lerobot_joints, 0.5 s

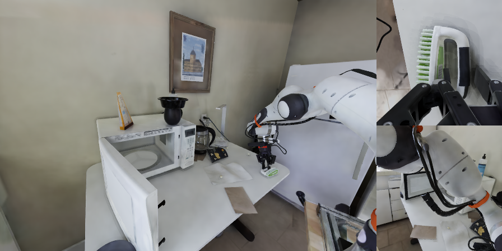R joints -45 64 -19 -71 15 107 55, 313 -523 22, -29 35 -89, 80 -43 -42, 38. Camera 257 463 553, 58 -76 -29, -79 -61 4
{"j1.pos": -44.8, "j2.pos": 64.3, "j3.pos": -18.8, "j4.pos": -71.1, "j5.pos": 14.9, "j6.pos": 106.7, "j7.pos": 55.2, "grip.pos": 43}

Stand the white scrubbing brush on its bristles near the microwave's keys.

{"j1.pos": -44.6, "j2.pos": 64.1, "j3.pos": -19.0, "j4.pos": -71.9, "j5.pos": 15.2, "j6.pos": 107.2, "j7.pos": 54.9, "grip.pos": 0}
